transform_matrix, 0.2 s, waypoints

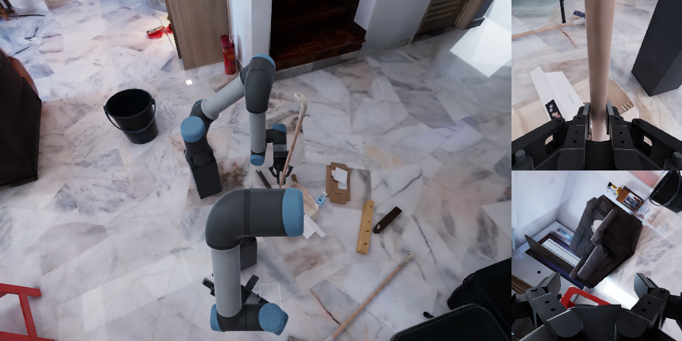R -166 -415 430, -56 82 9, 41 37 -83, 85. L 342 -58 251, -32 -74 -59, -94 35 6, 17. Camera -139 -738 1451, 26 54 -80, 90 -44 0
right matrix: 0.715 0.415 -0.563 -0.166 0.432 0.371 0.822 -0.415 0.550 -0.831 0.086 0.430; gripper: 0.085
left matrix: -0.160 -0.935 -0.316 0.342 -0.573 0.349 -0.741 -0.058 0.804 0.062 -0.592 0.251; gripper: 0.017

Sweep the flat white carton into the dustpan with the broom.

right matrix: 0.715 0.414 -0.563 -0.167 0.433 0.370 0.822 -0.415 0.549 -0.832 0.085 0.430
left matrix: -0.048 -0.989 -0.138 0.394 -0.568 0.141 -0.811 0.025 0.821 0.039 -0.569 0.323; gripper: 0.000
